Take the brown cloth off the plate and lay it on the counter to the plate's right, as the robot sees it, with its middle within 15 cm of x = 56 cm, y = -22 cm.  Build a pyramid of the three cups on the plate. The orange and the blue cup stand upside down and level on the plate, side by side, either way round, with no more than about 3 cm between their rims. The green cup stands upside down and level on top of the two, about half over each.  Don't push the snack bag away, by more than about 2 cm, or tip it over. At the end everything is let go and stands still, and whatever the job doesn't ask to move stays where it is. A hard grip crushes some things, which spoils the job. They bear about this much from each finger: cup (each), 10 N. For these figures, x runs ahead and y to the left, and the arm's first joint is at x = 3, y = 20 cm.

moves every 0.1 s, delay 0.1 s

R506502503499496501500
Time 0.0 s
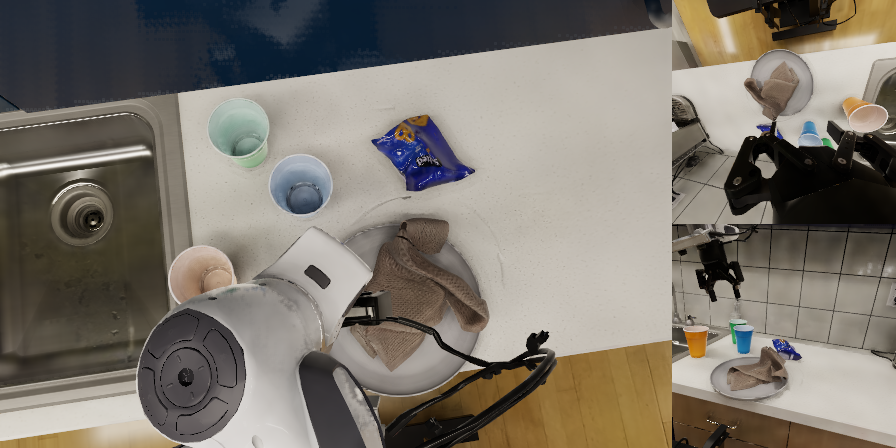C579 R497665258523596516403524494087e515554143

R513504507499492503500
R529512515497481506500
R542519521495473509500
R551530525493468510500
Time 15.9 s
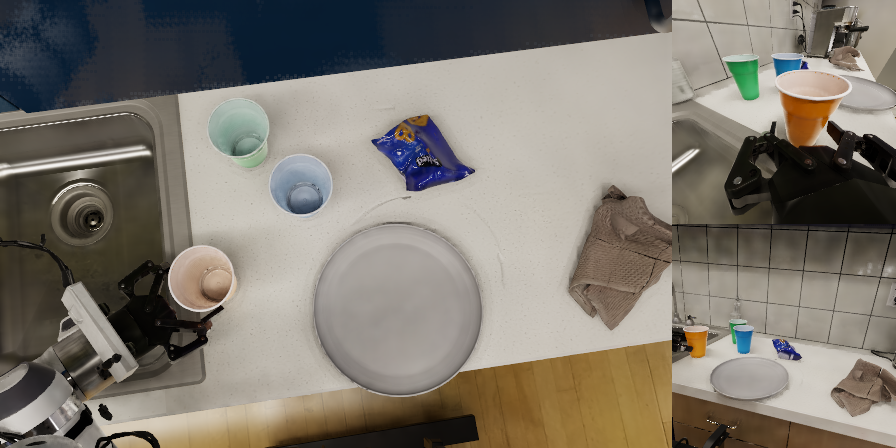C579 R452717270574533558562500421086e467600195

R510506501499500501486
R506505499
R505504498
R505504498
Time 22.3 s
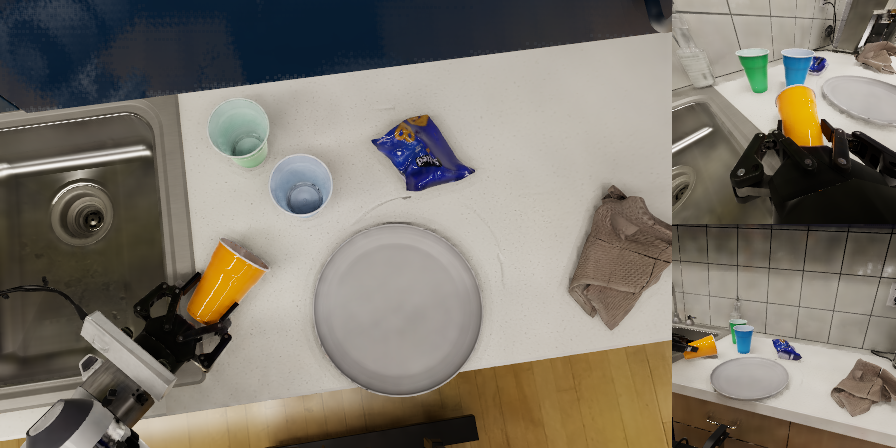C579 R455715267556539573579500439069e471587187

R511503505497500503500
R510505504497500503500
R510508504497500503500
R509511504497500503500
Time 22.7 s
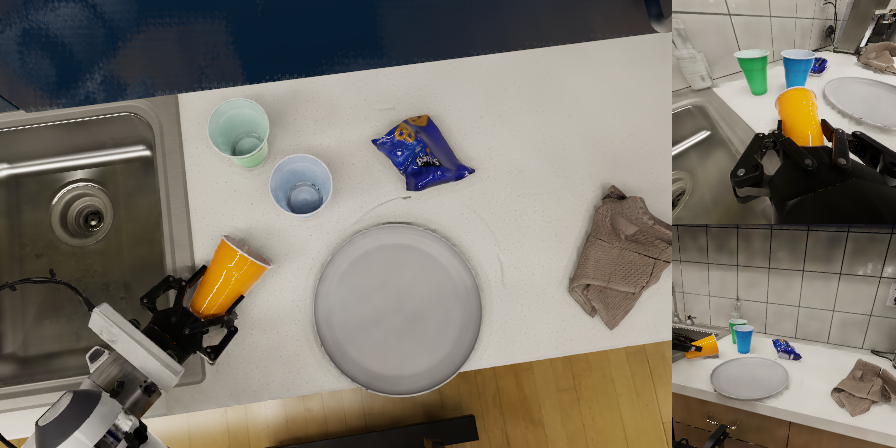C579 R457715269556539573579500439069e471587188

R510515504496500502500
R510518504496500502500
R509520505496500503500
R509518506496500503500
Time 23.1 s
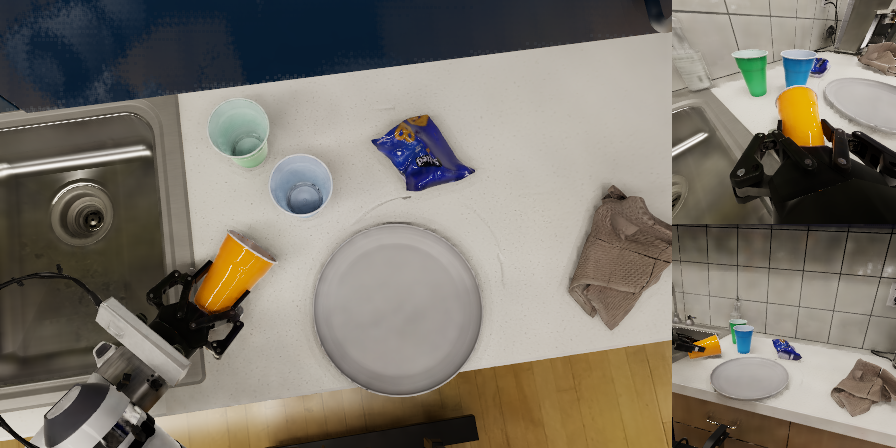C579 R459716271556539573579500439069e472587189

R509517506496500503500
R510513507496500503500
R510508508496501503500
R511499508496501504500
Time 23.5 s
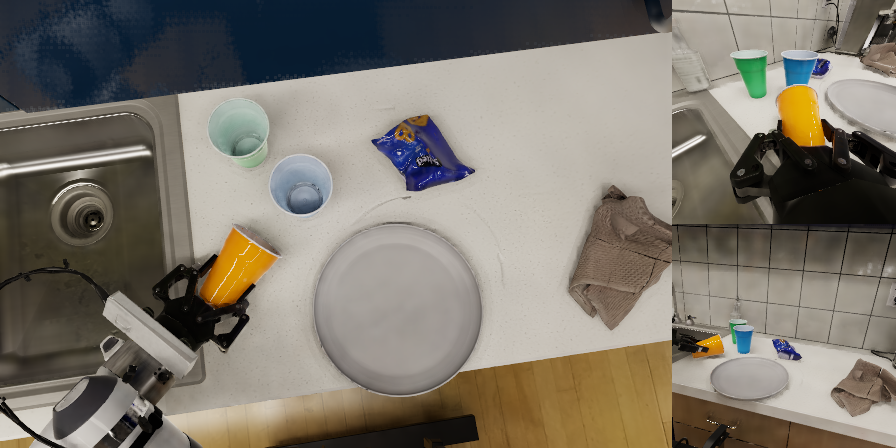C579 R461717274556538574580500440069e472588190

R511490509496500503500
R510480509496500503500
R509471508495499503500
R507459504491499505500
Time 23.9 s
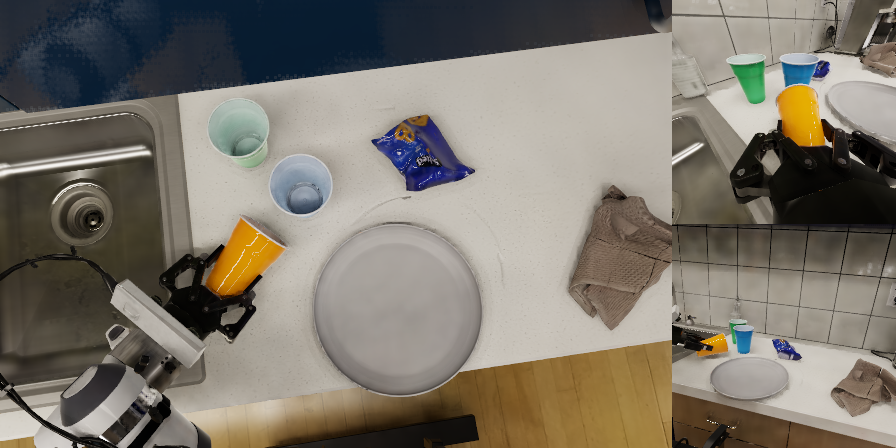C579 R463714277557538573579501438069e475586190

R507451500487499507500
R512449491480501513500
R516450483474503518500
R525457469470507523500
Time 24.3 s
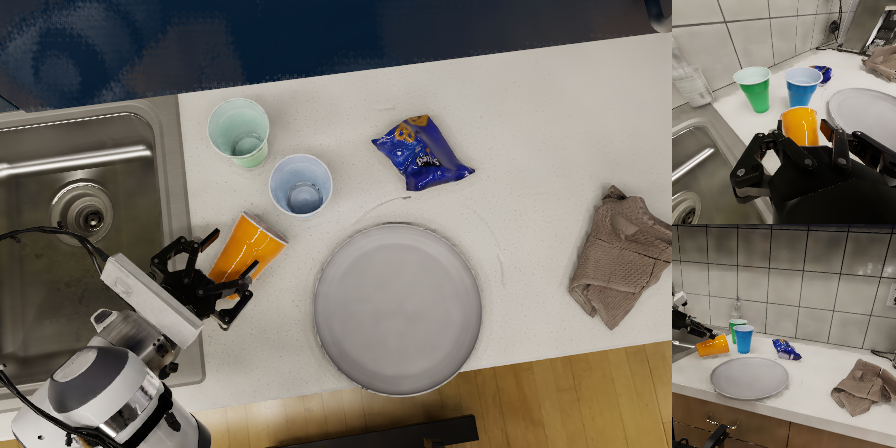C579 R464703281554549568578501437069e483577186

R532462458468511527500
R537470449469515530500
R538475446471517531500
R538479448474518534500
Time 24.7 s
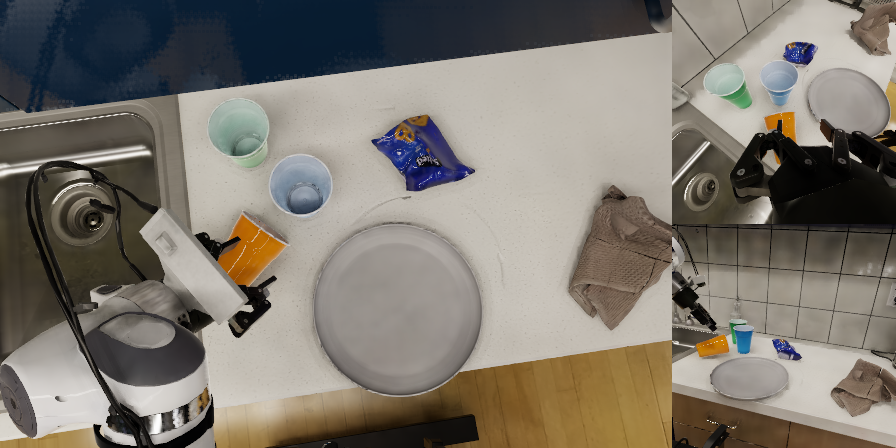C579 R472694272545580540567499425069e499565177

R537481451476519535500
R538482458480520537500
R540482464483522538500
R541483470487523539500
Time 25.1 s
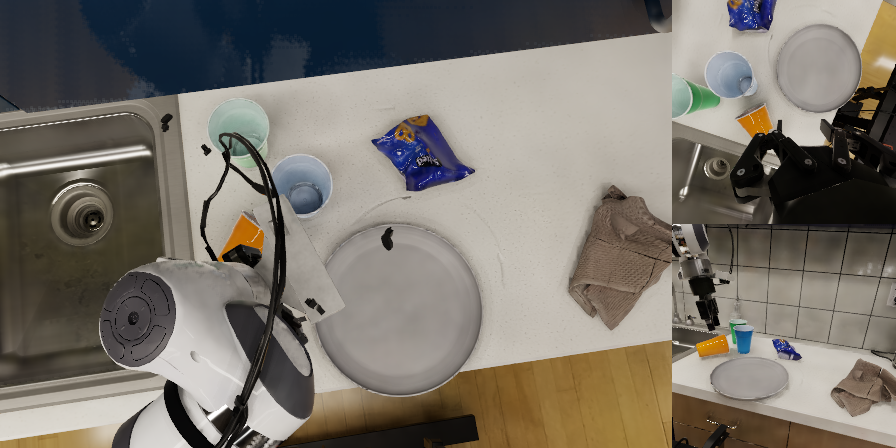C579 R483690260519598507546497412069e510558167

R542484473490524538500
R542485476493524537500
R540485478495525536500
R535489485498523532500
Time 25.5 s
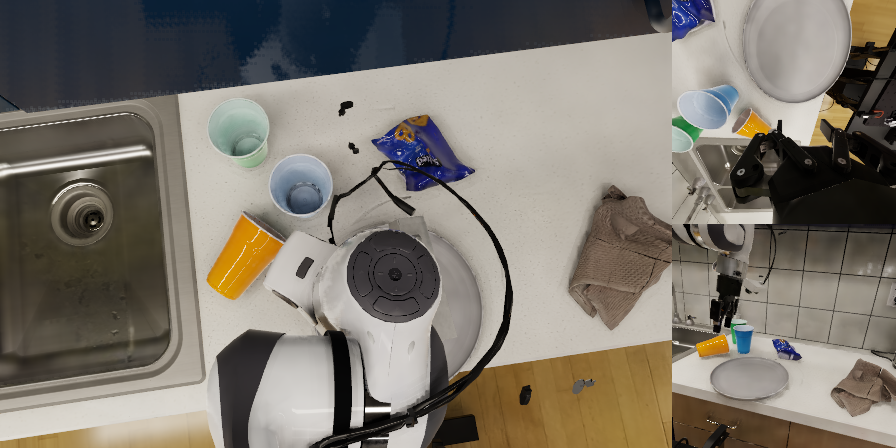C579 R496688254480598493521498402069e517556161

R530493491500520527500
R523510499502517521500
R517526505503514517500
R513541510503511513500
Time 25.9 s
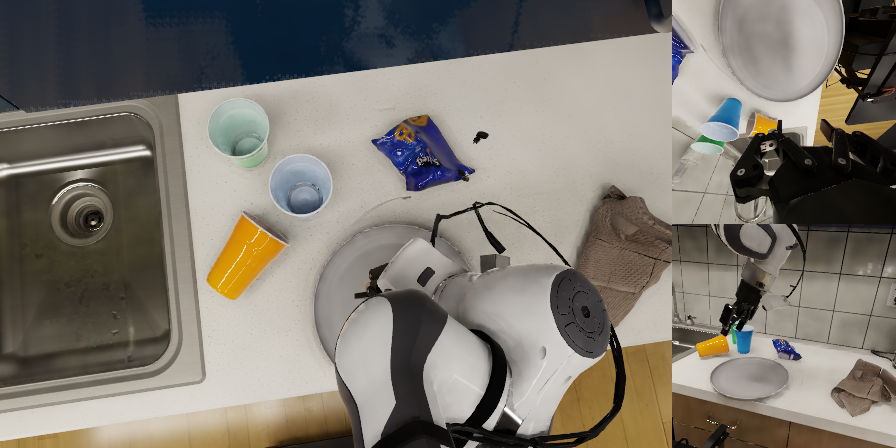C579 R506688252454589499498498400069e521556161

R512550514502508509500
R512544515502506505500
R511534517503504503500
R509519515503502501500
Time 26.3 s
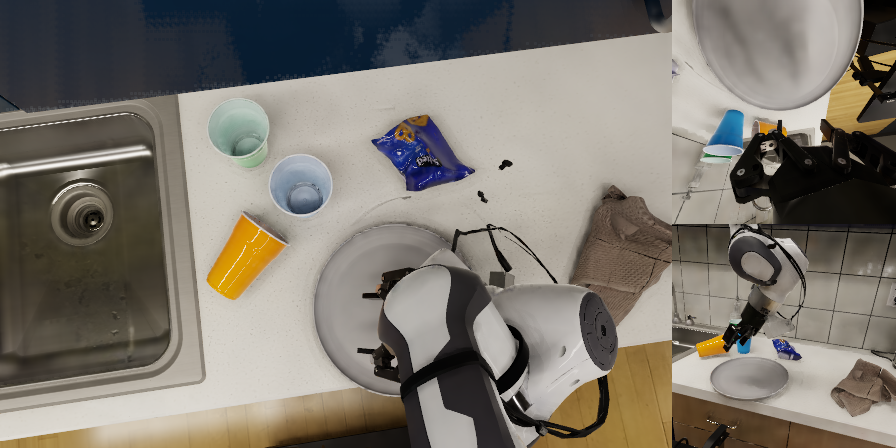C579 R507701253446584503490497401069e521560172

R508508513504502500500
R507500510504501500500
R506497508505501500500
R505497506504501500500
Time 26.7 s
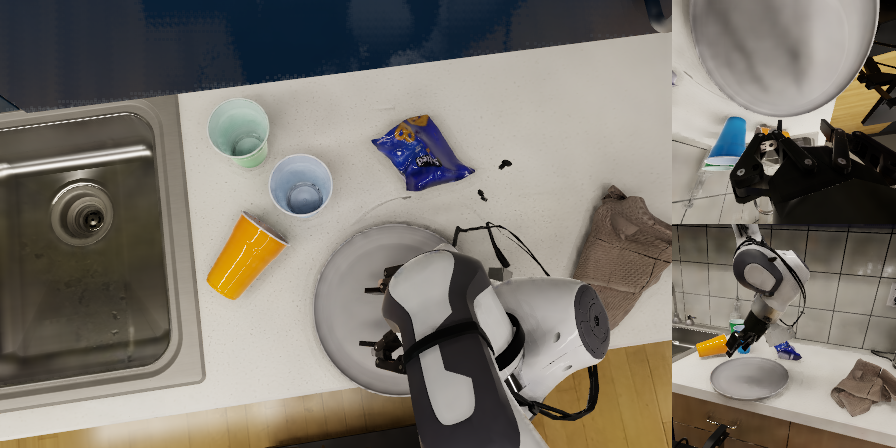C579 R508705255445584503489496401069e520562178

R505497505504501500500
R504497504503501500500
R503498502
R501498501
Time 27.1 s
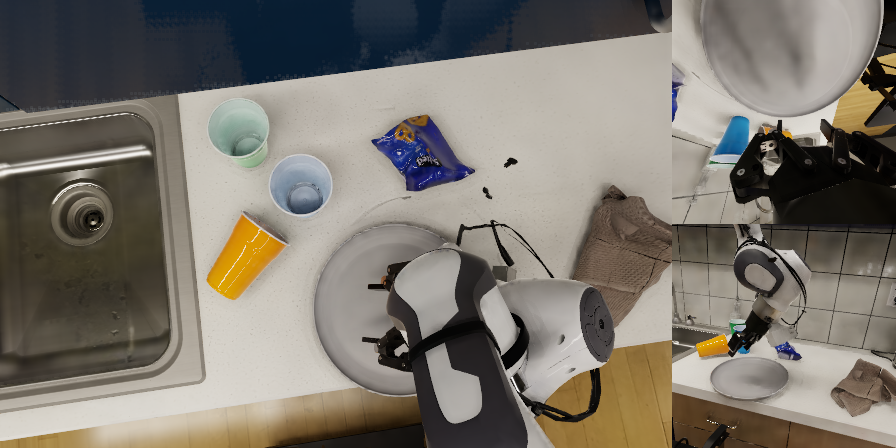C579 R509705256445584505488499401069e521562178

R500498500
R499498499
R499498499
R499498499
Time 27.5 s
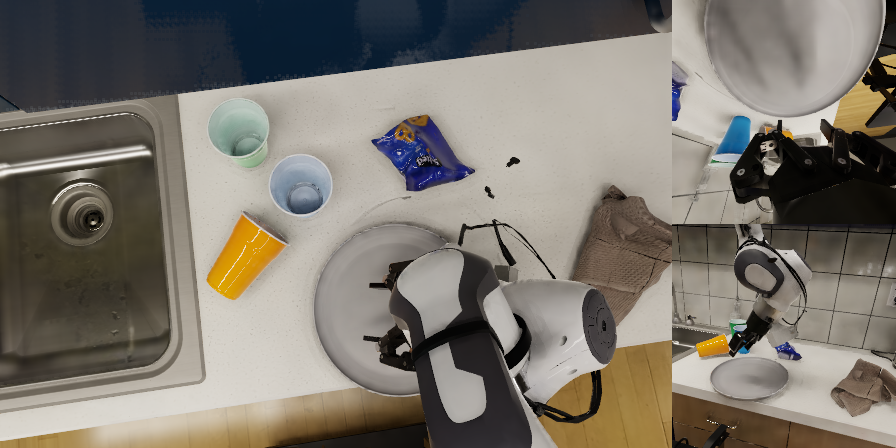C579 R509705257445584506488499401069e521562178

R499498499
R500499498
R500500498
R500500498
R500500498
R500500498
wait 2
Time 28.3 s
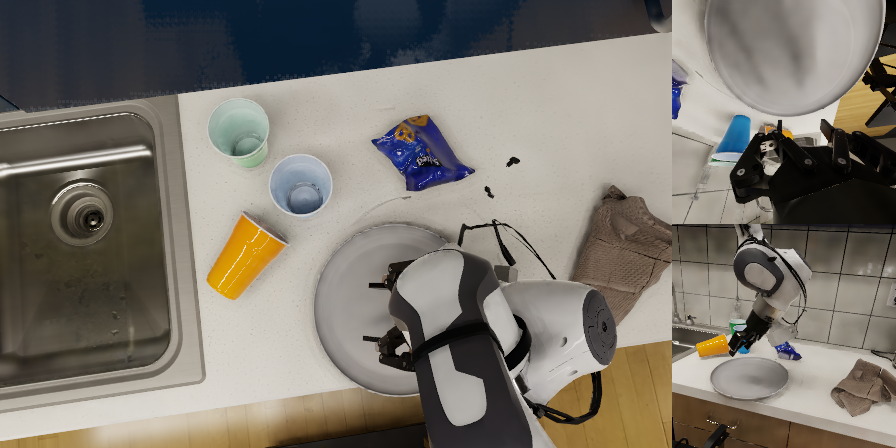C579 R509704256445583506488500401069e521562177

hold
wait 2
R495497500500497496518
R491494500499495492518
R479488500499489483516
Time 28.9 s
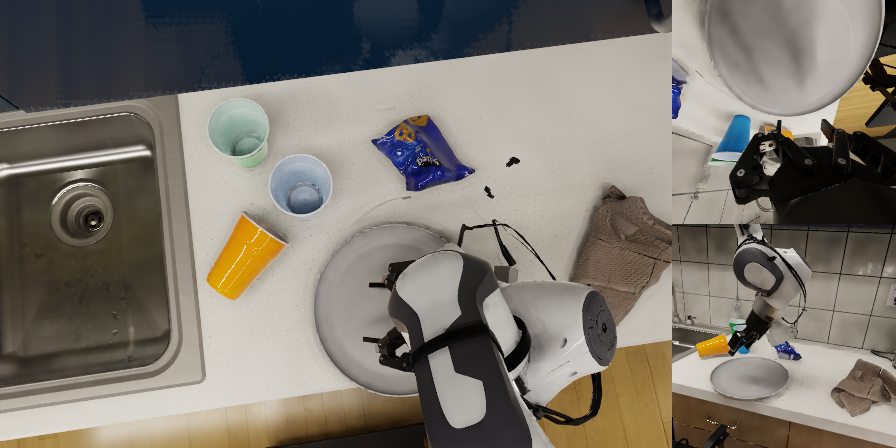C579 R509704256446584506489500401075e520561176

R467482500498485474507
R458479501500481468500
R453477501502480466500
R454480501505480466500
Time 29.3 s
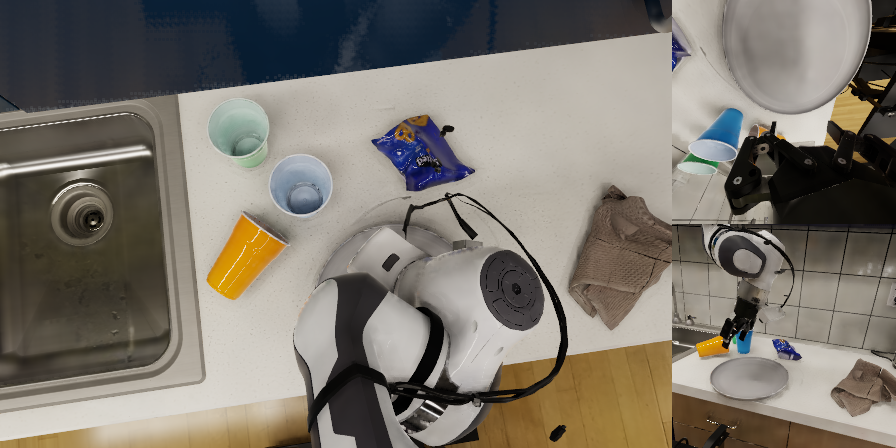C579 R501700257469595498505499400087e517559171

R458484501507480465500
R460490502509480465500
R459493504511479465500
R457497506513479465500
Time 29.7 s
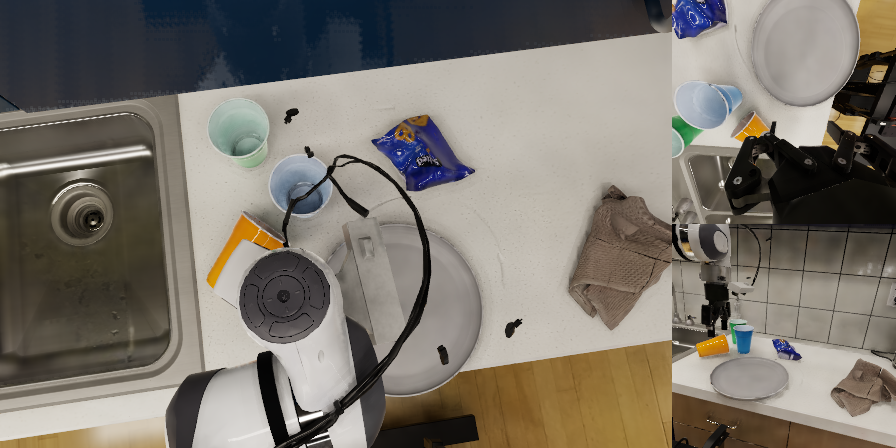C579 R487694257506600502528501404087e512558166

R457499507514479465500
R457503510516479464500
R455505512518479464500
R453508513522479465500
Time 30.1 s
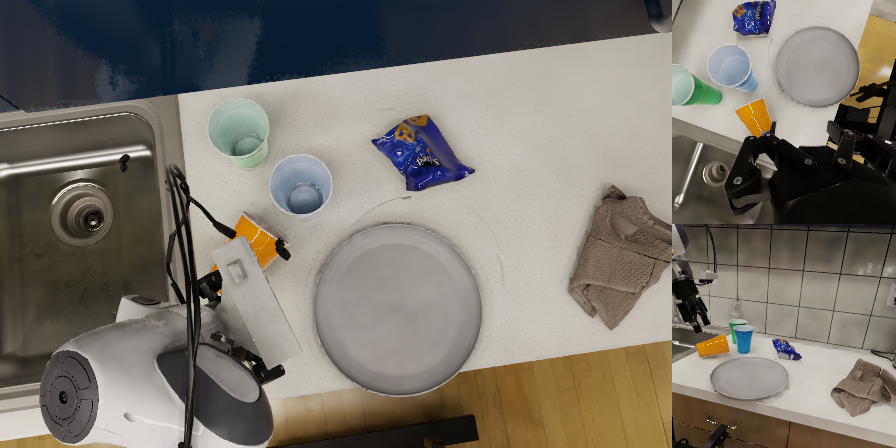C579 R475692255536590523551502414087e505559166

R450510514524478466500
R449512516527478468500
R447514517529478470500
R455519520525483477500
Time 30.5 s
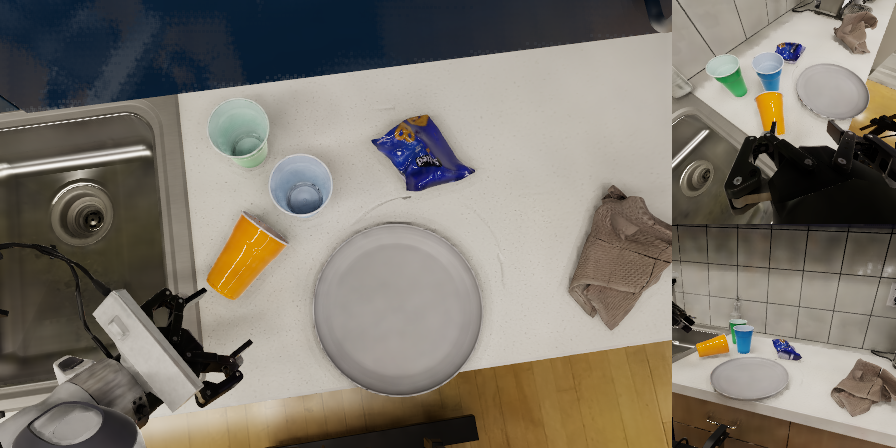C579 R462693256553566553570500429087e492564170

R463524521520487483500
R480537525513493489500
R493549528508497493500
R504552532505499496500
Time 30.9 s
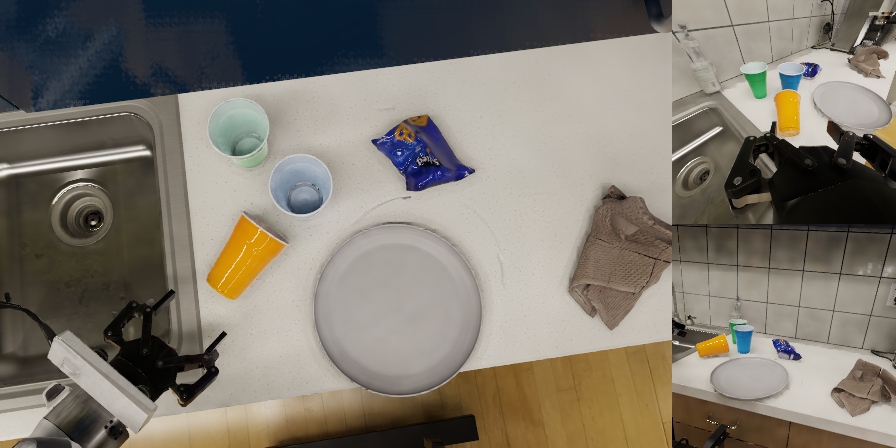C579 R453700259554547570579500439087e479573175

R510551534503500497500
R512541535502499498500
R513532536
R511522534
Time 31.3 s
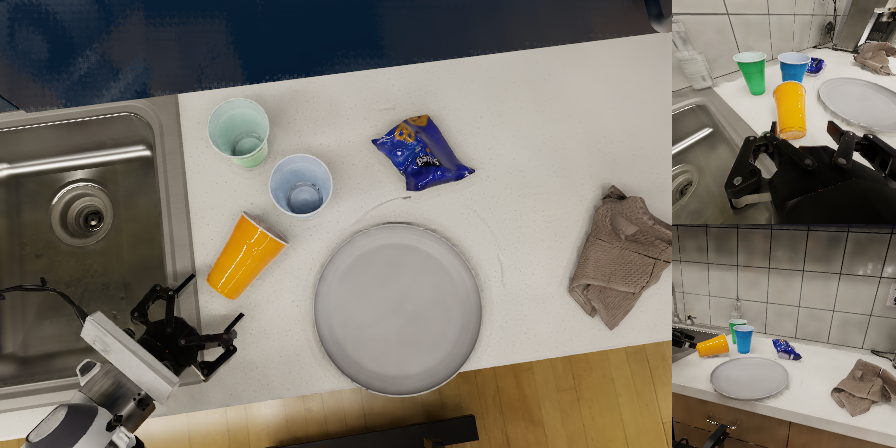C579 R457711266555543571579499439087e473581182

R509515530
R503511521
R499510514
R496510509
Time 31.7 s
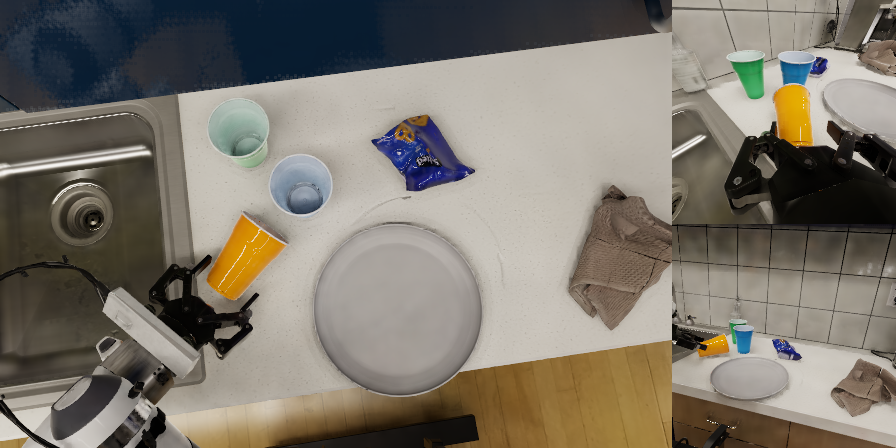C579 R462713272555543571579499439087e474583186

R495510508
R495510508
R495510508
R496510507
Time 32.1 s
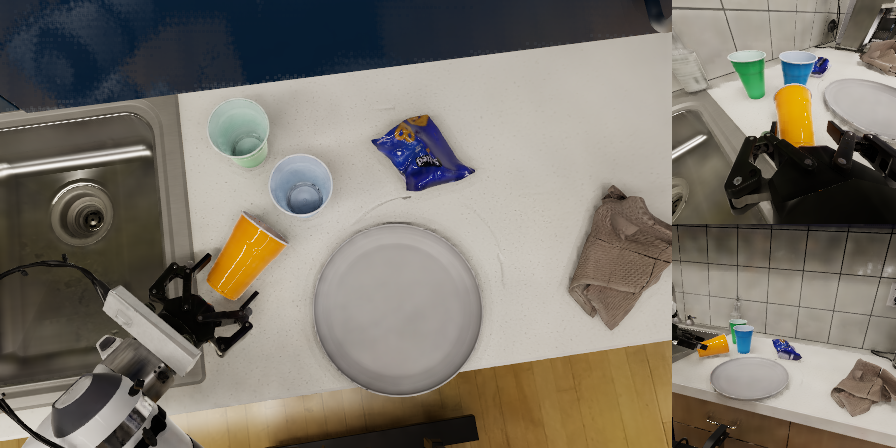C579 R461714273555543571579499439087e473584186

R498507505
R499504503
hold
R499498499
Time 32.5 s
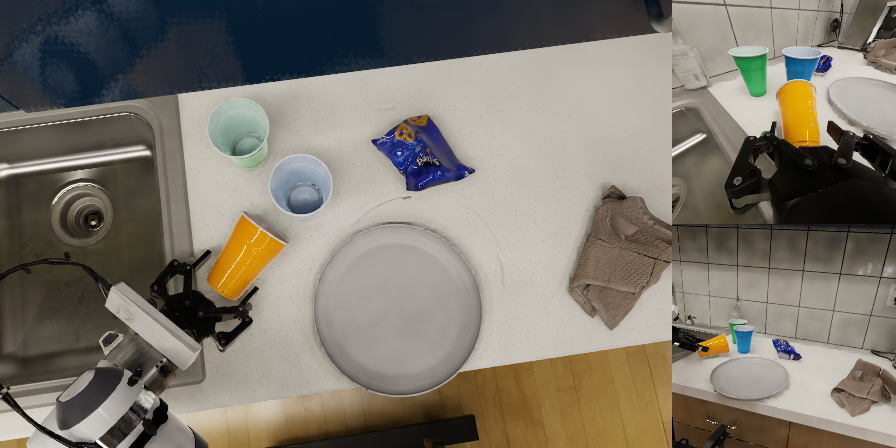C579 R461717275555543572580499440087e472586188

R499497499
R499497498
R500497498
R500498498
R501498498
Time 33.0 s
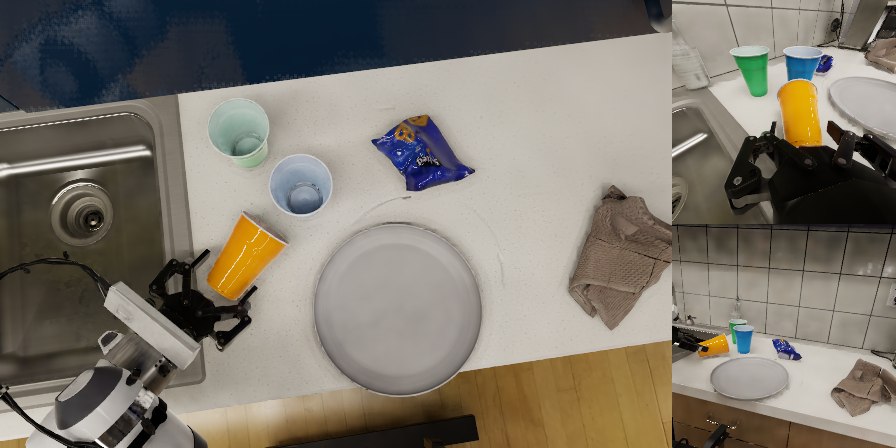C579 R460717275554543572580499440087e472586188

R501498498
R502498499
R502498499
R502497499500501500482
R502497499500501500482
R503497500500500500484
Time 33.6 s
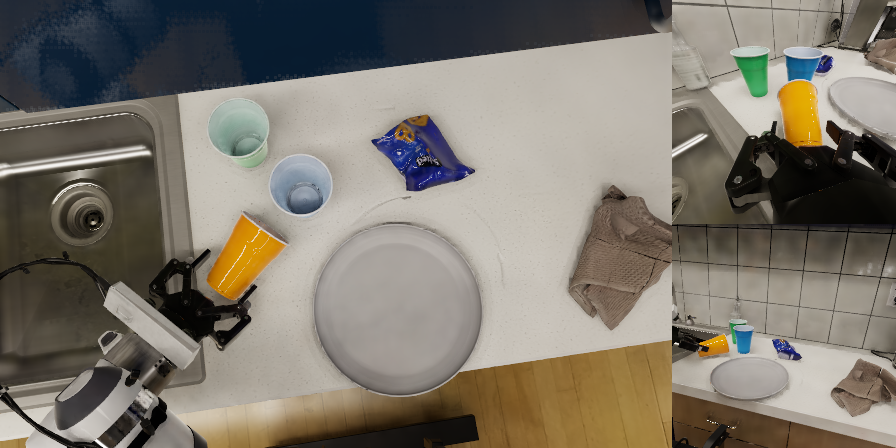C579 R460716275554543572580500440080e472586188

R504497501500500500494
R507497504
R508498507
R509498509
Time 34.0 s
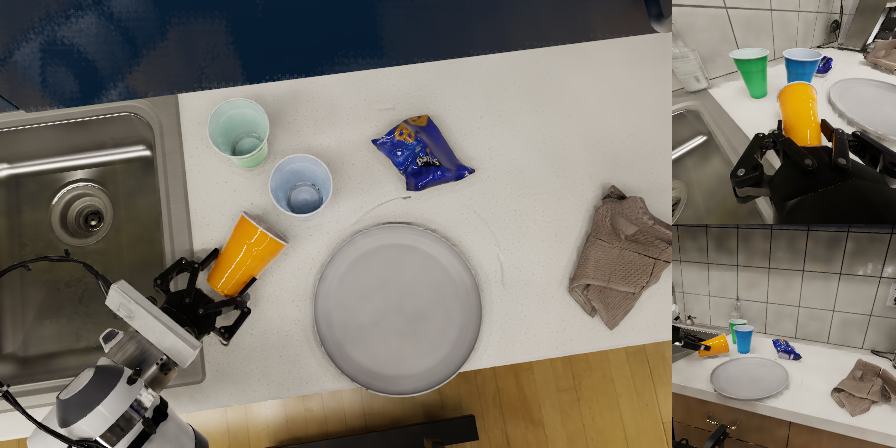C579 R461716276555542572580500440069e472586188

R509499509
R508500509
R508501509
R507504509
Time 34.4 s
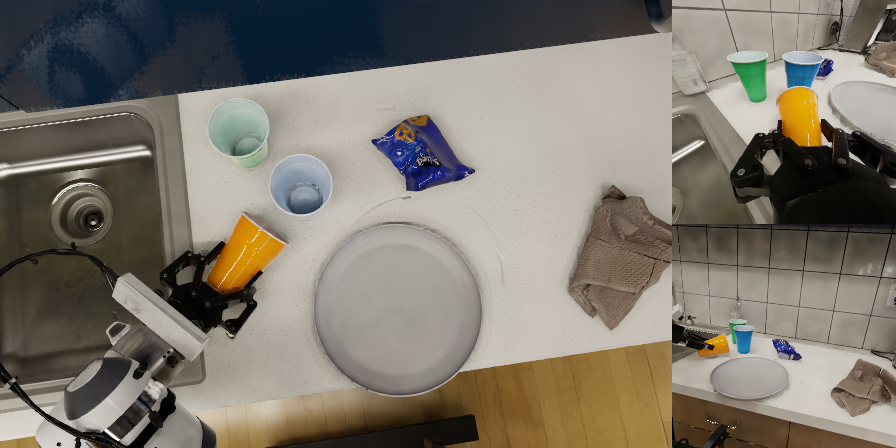C579 R464715278555541573580500440069e472586188

R507507509
R507511510
R507514510
R507517511
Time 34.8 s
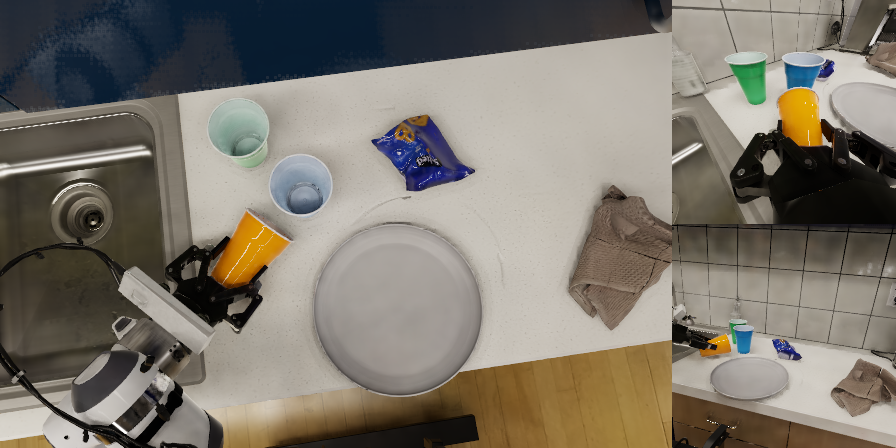C579 R465715280555541573580500440069e473586189

R507520511
R507519512
R507519512
R506514510
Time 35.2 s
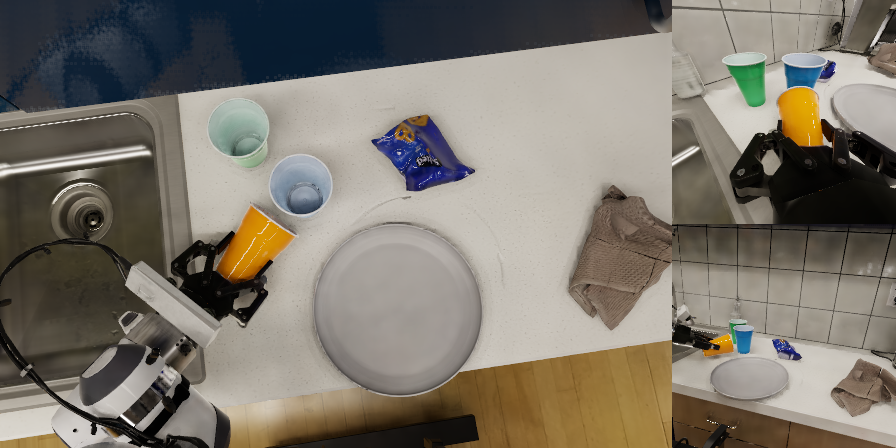C579 R467716282554541573580500440069e473587190

R505510509
R502500505
R499491502
R494481496
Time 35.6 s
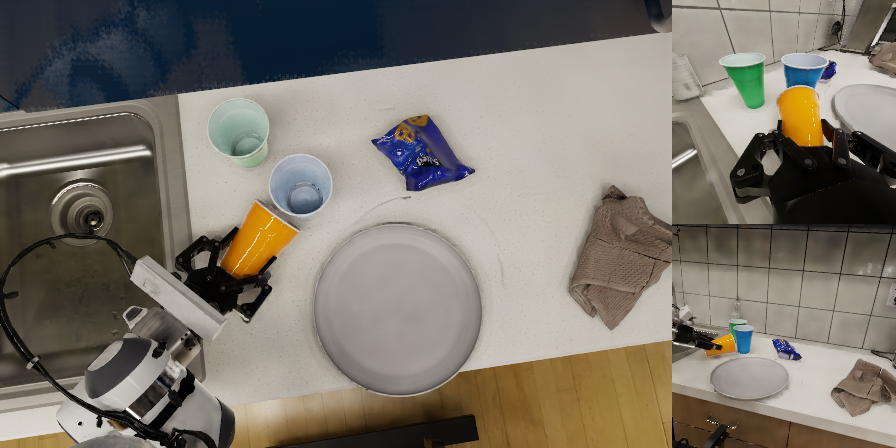C579 R468716284555541573580500440069e474587190

R491473489
R493477488
R497484488497501499500
R501492490497501498500
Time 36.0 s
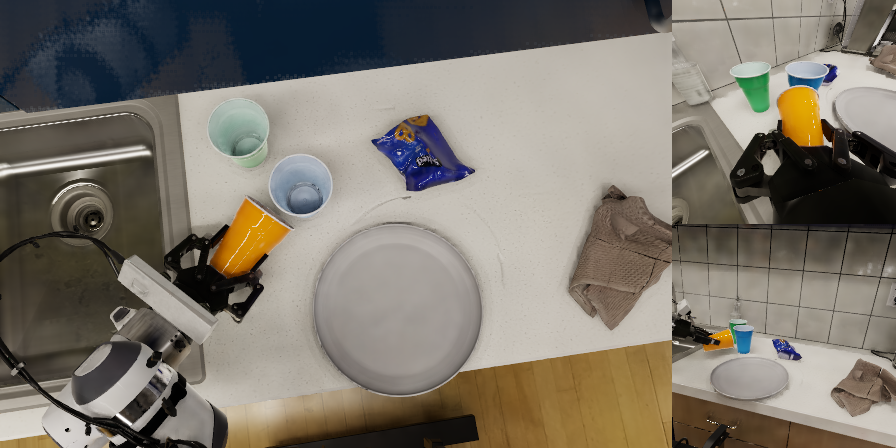C579 R465710284553542574581503441069e476583188

R504497492497501498500
R504499493497501498500
R503499494498501498500
R502498495498501498500
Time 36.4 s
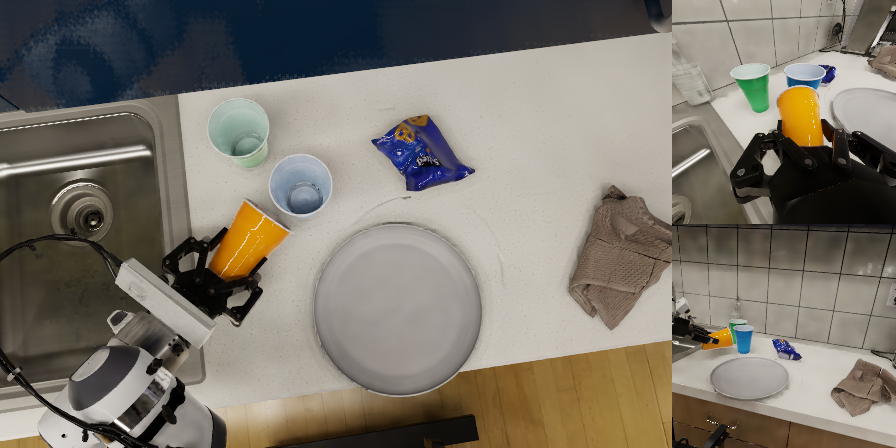C579 R465709282553542573580502441069e476582187

R502497497
R502498499
R502499501
R502500501
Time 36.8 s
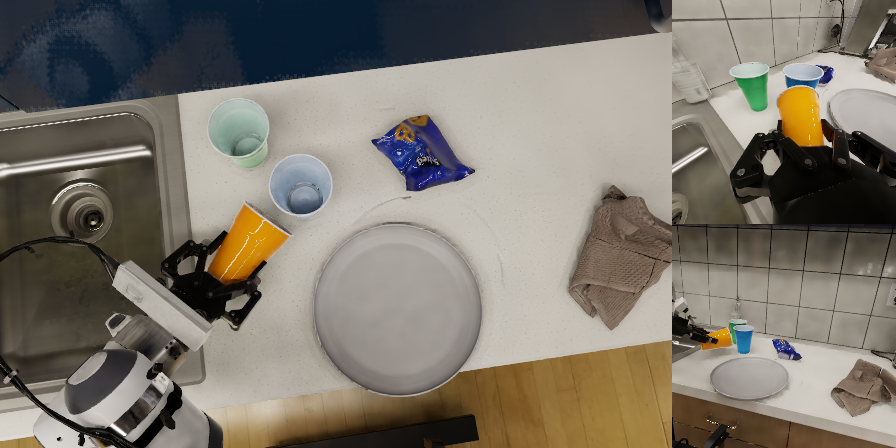C579 R465709281554542573580500440069e477581187

hold
hold
hold
hold
